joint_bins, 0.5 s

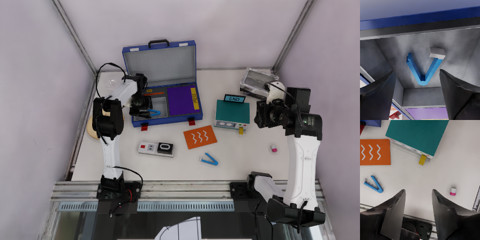R joints -9 57 78 -69 -16 -18, 219 -304 284, 68 18 -71, 25 -97 0, 37. L joints -12 126 101 -67 -1 -100, 406 193 41, -3 0 -100, 100 -2 -3, 64. Camera -179 -3 962, 50 3 -86, 0 -100 -3

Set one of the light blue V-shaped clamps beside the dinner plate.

128 128 128 128 128 128 115 128 129 126 130 128 128 194
